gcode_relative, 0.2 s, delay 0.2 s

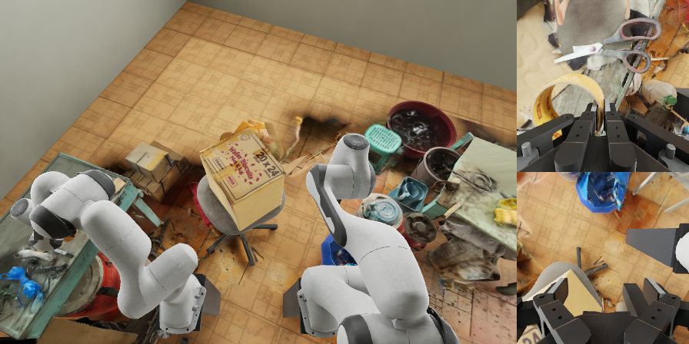R 322 -276 428, -4 -1 -100, -100 -3 4, 85. L 238 835 99, 3 0 -100, 0 -100 0, 6. Camera -116 -4 1388, 48 -1 -88, 3 -100 2

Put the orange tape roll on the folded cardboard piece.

T2 G91 G1 X54.9 Y-3.2 Z-0.6 A-0.1 B0.1 C0.1 S0.0
